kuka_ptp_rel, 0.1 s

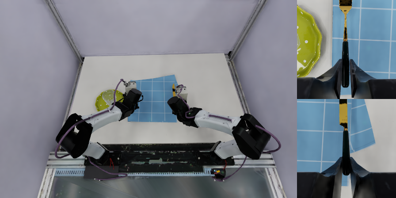R joints 47 81 40 -5 37 31, 288 -117 85, 81 1 -59, 1 -100 0, 14. L joints -37 83 43 -8 -29 -27, 318 148 82, 76 2 -65, 3 -100 0, 13. Camera -162 26 955, 50 3 -87, 0 -100 -3

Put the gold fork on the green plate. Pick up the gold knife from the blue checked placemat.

R: PTP_REL {A1 -0.06, A2 0.04, A3 0.02, A4 0.02, A5 -0.05, A6 -0.05}
R: GRIP(0.0)
L: PTP_REL {A1 0.18, A2 0.02, A3 -0.04, A4 0.12, A5 0.12, A6 0.15}
L: GRIP(0.0)
